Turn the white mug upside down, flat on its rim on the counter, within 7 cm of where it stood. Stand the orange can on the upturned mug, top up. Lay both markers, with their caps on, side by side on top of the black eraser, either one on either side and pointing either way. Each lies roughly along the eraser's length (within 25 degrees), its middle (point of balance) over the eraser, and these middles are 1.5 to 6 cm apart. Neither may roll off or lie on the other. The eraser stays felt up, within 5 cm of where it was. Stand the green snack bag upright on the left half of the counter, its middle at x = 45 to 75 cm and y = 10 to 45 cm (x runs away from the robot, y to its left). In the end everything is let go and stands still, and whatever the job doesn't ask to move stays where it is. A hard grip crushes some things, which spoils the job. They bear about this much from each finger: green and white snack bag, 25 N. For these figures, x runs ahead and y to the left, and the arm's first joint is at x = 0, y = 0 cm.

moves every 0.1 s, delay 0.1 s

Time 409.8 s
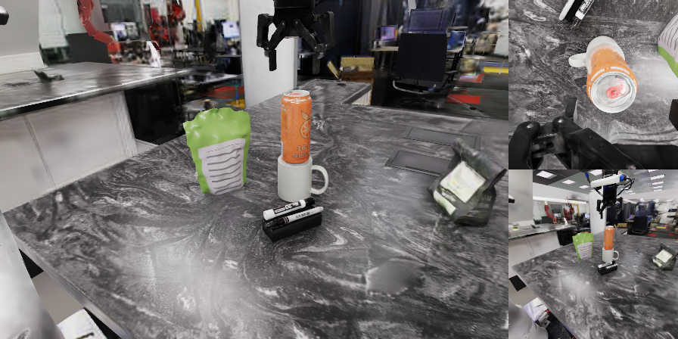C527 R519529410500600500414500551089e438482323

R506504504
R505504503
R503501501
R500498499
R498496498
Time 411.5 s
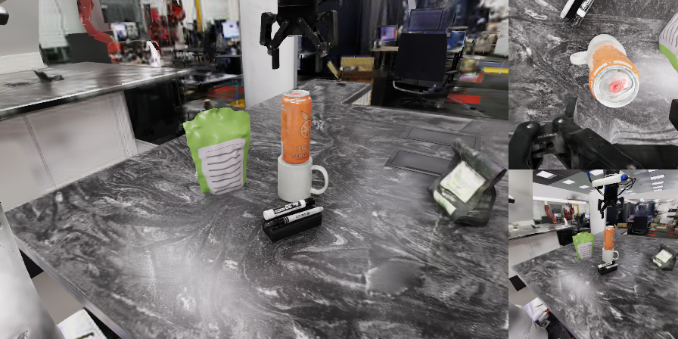C527 R520530410499600499414500552089e440483324

hold
hold
hold
hold
hold
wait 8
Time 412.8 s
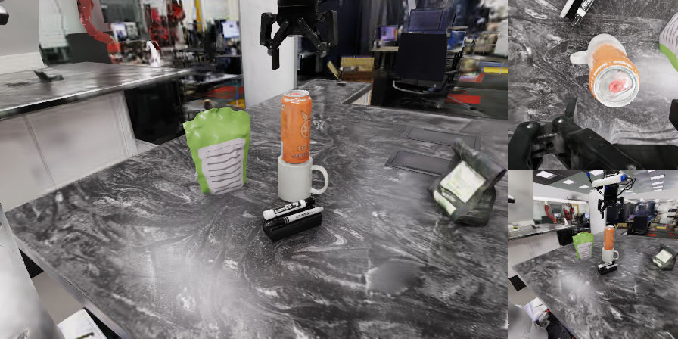C527 R520530411500600500414500552089e440483324

done
